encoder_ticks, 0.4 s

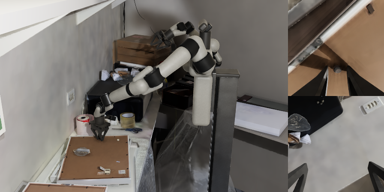R joints 47 68 126 -141 27 -41 -85, 279 -253 482, 78 4 -62, 29 86 43, 90. L joints -56 31 -69 -60 -21 -7 -61, 512 211 69, 1 0 -100, -87 49 0, 27. Camera 31 1790 905, 14 -93 -34, -99 -15 0
2582,2821,3484,445,2358,1584,1082,90,1410,2400,1261,1362,1808,1965,1355,27

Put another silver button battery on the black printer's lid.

2582,2821,3484,445,2358,1584,1082,90,1414,2391,1266,1374,1804,1959,1352,0
